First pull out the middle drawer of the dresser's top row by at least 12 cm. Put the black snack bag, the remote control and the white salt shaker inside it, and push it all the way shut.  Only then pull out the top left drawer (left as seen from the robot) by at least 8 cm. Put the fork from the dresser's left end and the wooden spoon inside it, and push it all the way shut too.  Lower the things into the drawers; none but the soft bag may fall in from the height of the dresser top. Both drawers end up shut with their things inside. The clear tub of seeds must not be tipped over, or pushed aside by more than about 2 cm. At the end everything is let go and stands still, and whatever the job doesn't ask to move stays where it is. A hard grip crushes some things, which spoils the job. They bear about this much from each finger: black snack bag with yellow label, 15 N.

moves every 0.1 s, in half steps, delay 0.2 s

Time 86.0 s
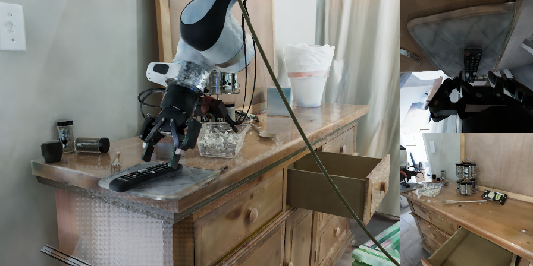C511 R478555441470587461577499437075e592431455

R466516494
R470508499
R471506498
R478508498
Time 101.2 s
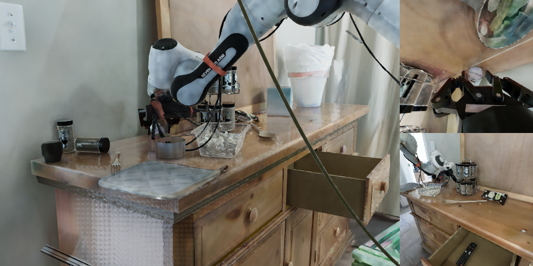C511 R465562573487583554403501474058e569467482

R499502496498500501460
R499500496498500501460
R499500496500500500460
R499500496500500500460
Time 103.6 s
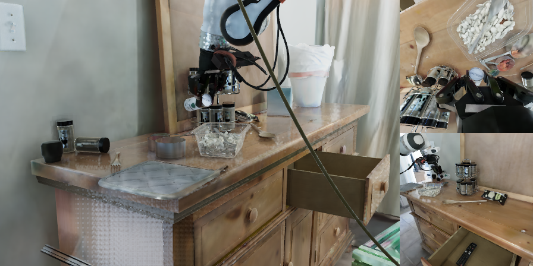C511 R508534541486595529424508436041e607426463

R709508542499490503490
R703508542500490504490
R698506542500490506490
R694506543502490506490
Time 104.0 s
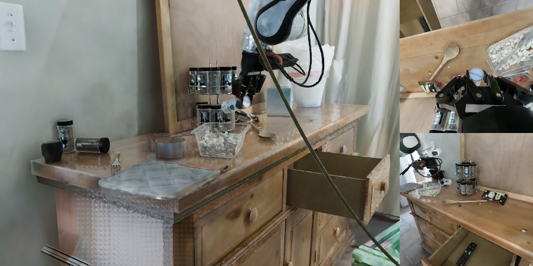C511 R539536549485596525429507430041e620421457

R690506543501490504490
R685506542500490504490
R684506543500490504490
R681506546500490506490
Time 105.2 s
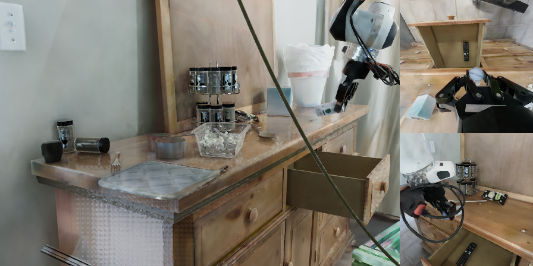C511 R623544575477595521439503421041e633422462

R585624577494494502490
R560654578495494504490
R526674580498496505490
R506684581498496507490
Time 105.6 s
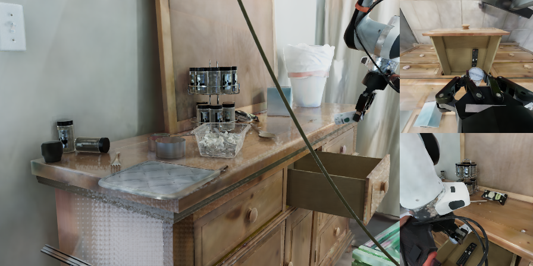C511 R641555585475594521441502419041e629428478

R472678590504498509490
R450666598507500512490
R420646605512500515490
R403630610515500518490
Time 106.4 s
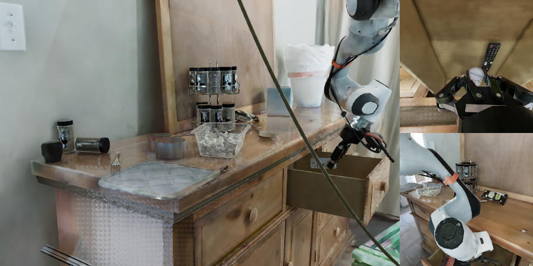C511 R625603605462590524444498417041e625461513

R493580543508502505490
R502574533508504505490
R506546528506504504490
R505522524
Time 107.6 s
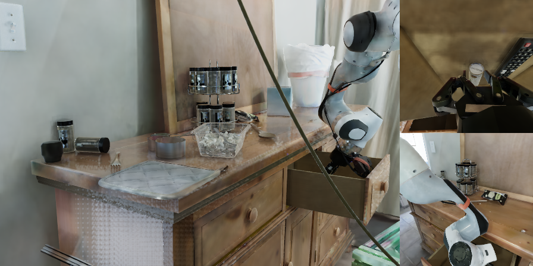C511 R619622614458586529443500418060e628481521

R499500496
R500500496
R500500496
R500500496
R500500496
R500500496
R500500496
R500500496
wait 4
R503456497499500496500
R507414495496500495500
R516366485492500490500
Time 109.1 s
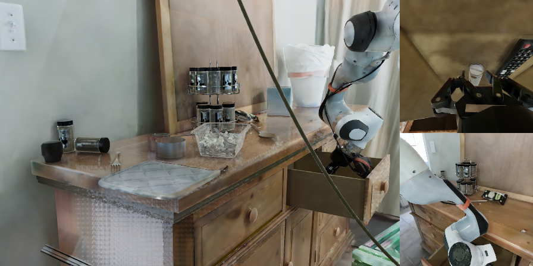C511 R619623614458586529443500418062e628480521

R525334475489502487500
R532316460484502485500
R537312445481502484500
R539314434479504484500
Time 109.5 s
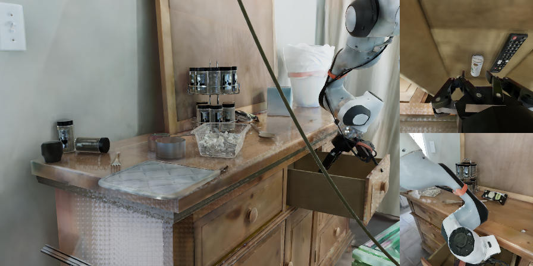C511 R623606615462588529444503417062e627468517

R544316430476504483500
R535326429477508485500
R525334432480510486500
R490350435484518491500
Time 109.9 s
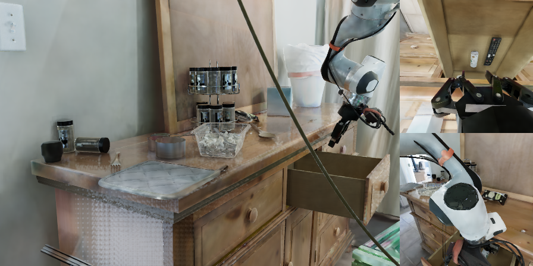C511 R630578611472593523445504417062e624449505

R462364440484526493500
R417382440489538498500
R385392439491548499500
R357418435494556500500
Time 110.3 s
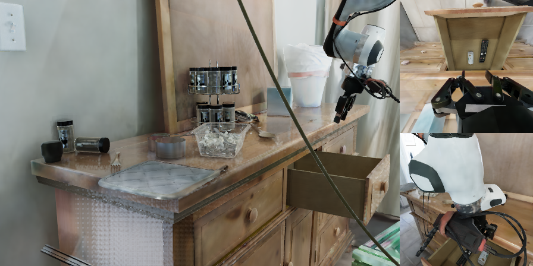C511 R630556604479596519439502421062e623436491

R344436433498560501500
R338466429500562500500
R340488429503564501500
R345504431503564501494
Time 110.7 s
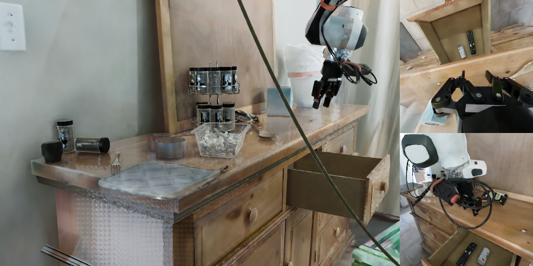C511 R608543596484596521421500438062e620428477

R346510435503564501494
R348510438503564501493
R348508445503564501500
R362504454504560500500
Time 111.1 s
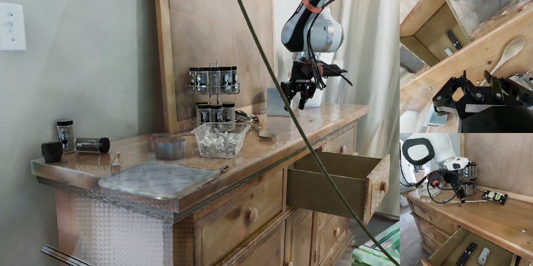C511 R581544584490596525407500463056e616426470

R380506467504554500500
R430504490504540499500
R473502513505528496500
R503498529504518494500
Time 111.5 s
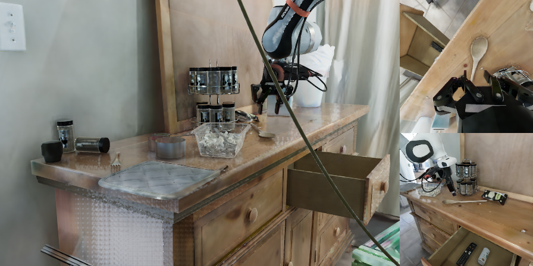C511 R557546573494596527401498487054e611426466

R513496534503514492500
R510494531502510495500
R506496526502510495500
R503498518500508494500
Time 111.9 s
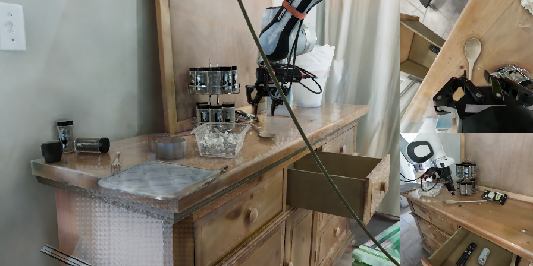C511 R555546573496596528400498493054e608426466

R500500511500504494500
R498500505
hold
hold
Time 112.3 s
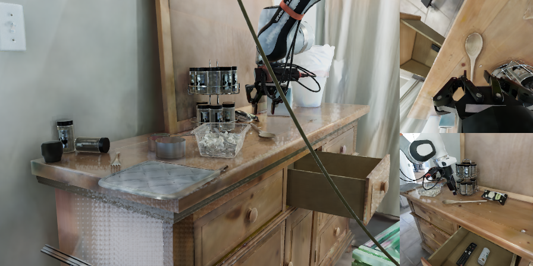C511 R556546576499596529400500497054e607427467

R503500497
R503498497
R503498497
R500498496
R500498496
R500498496
R500498496
R500530504
R498560511499496503500
R496578519
R496586527
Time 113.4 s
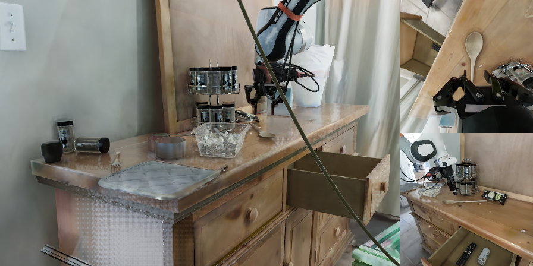C511 R556547576500596529400501497054e605428467

R496584534
R495578536
R491554533503496503500
R490532530503496503500
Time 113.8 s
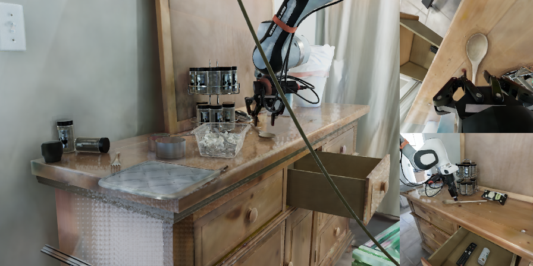C511 R556557577500596527400501496054e600431471

R490516523504498505500
R490506519504498505500
R491506516504498505500
R493506516504498505500
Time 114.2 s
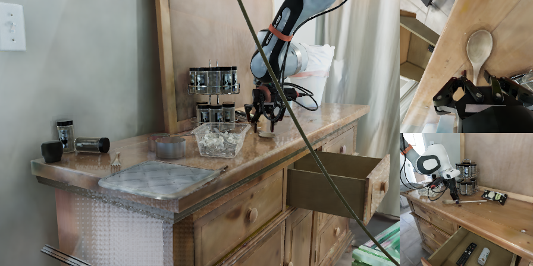C511 R556562578501596528400502496054e597434474

R495508515503498503460
R498510511501498502460
R498508507501498502460
R497504503500500500460
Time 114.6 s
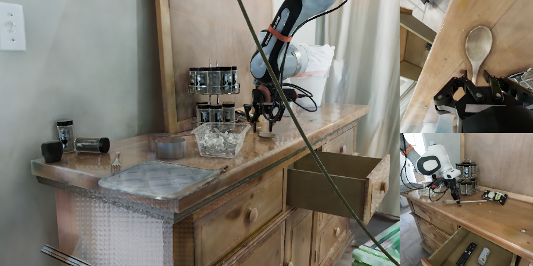C511 R556562580499596529400501495046e597435474

R498500501500500500469
R497498499500500500478
R499496496500500500485
R499498496500500500485
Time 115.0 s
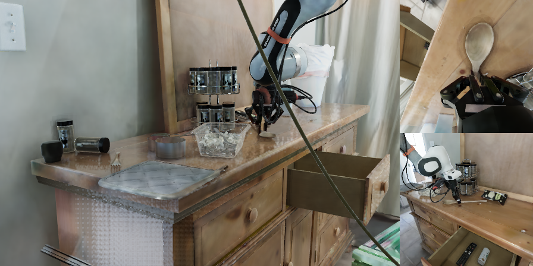C511 R555563581499596529400500495016e596435475

R501498497500500500485
R501498497
R501498497
R501498497
R501498497
R501498497
R501498497
R513492478500492500490
R525486460500482500490
R530482439500474500490
R532478421500468500490
R512482431498474501490
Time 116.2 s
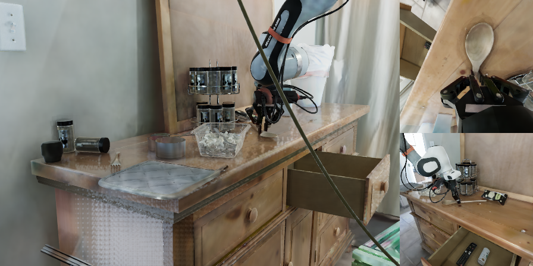C511 R556563579498596529400501491016e597434475

R493486447499480503490
R480496469499488503490
R476508488500492500490
R488510496
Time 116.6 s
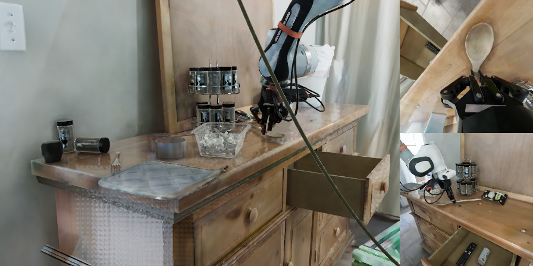C511 R557561572494596528402500480016e602431471

R496508501
R502508506
R503506507
R503508507502500499530
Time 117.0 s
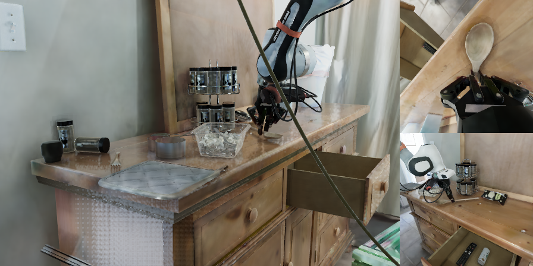C511 R554562570493596528403500477016e602430471

R501508508502500499530
R500508506502500499529
R501506504502498499520
R500502504500498500511
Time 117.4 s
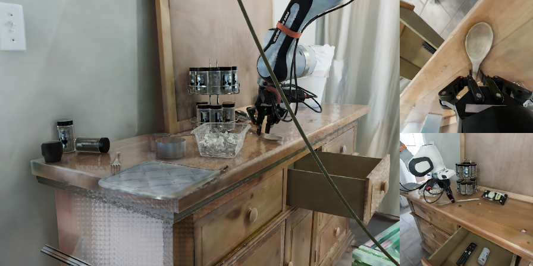C511 R554562570493596528403500478030e602431471

R499500503
hold
hold
hold
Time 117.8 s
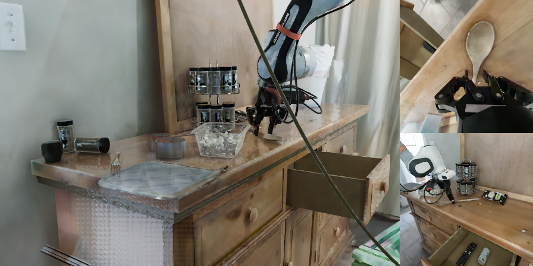C511 R555563570493596528403500477046e602431472

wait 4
R505464490
R505426481
R513402482499498498500
R517388483496498501500
R527404503495490504500
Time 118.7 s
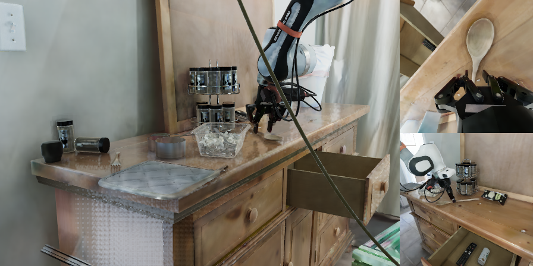C511 R554559571493595529403501475046e604430471

R535426523493482505500
R547454561491468505500
R538476554491474504500
R540486581489466504500
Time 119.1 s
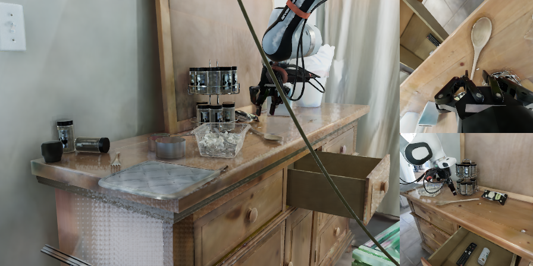C511 R557545575489595529405499468046e611426467

R533494609492456507500
R532496640494446511500
R514502666501444515500
R491508679509444518500
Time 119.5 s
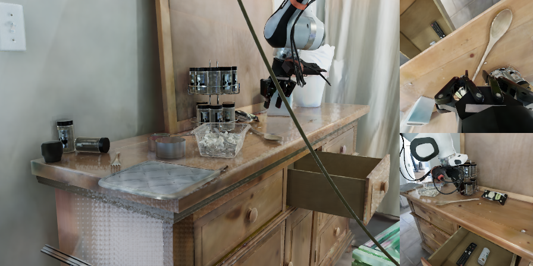C511 R565541587481596523413494451046e613428473

R448516678522448524507
R415522674531454531507
R389528663537462535510
R376526657542468537500
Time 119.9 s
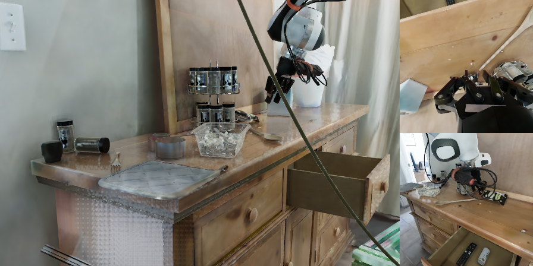C511 R567540612466591523430492429050e612437489

R384524643543476535506
R393520629540482532500
R426514593528490522500
R452506559518494513500
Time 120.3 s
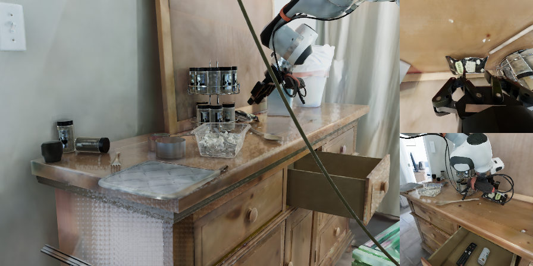C511 R552544632446578532445496417059e611452504

R472500532509498507500
R479494517506500504500
R482494509
R484498504
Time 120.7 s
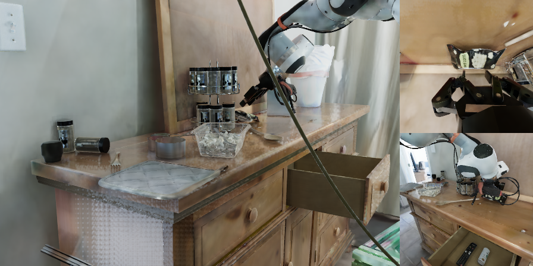C511 R547545641440572536448499415060e612461510

R487502501
R491506499
R495506498
R496504500
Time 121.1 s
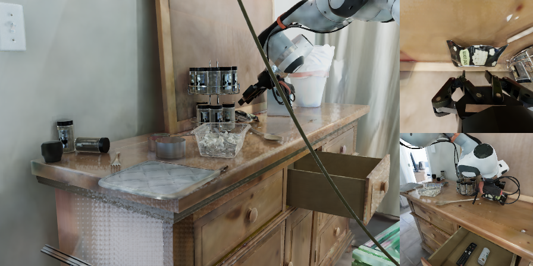C511 R545544642439570537448500415060e611461511

hold
hold
hold
R504500500
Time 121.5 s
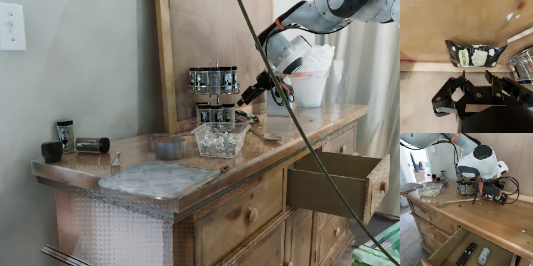C511 R544545642439570537448500415060e611462511

hold
hold
hold
hold
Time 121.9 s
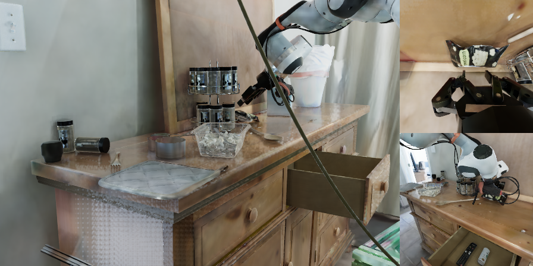C511 R544545642439570537448500415060e611462511

hold
R469520508497494499500
R441540518497490497500
R426558526496490495500
R429570532496492495500
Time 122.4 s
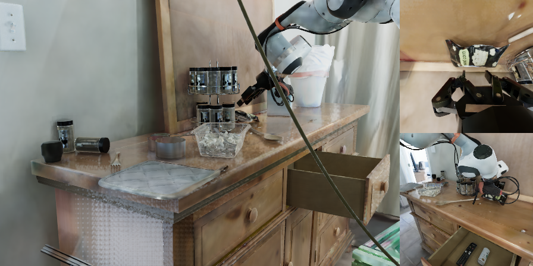C511 R543545642439570537448500414060e610464511

R437572537497496497500
R447568540
R470556529
R489552517494498496500
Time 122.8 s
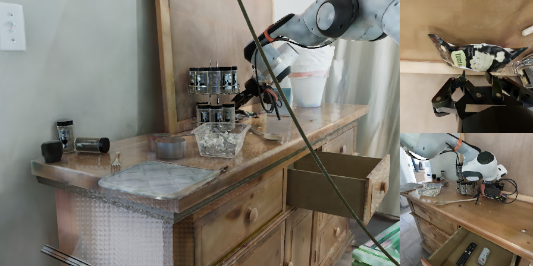C511 R532552645438570535451501413060e604475514

R505546509493498494500
R514540503493498494500
R526530496493498494500
R535522491494498496500
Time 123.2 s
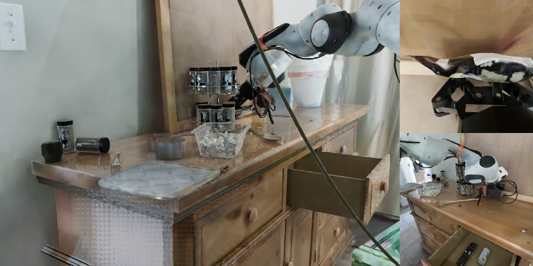C511 R527556648438570535451501413060e602484516

R547516484493498494500
R557514476493498492500
R566510466492498490500
R573508457491496486500
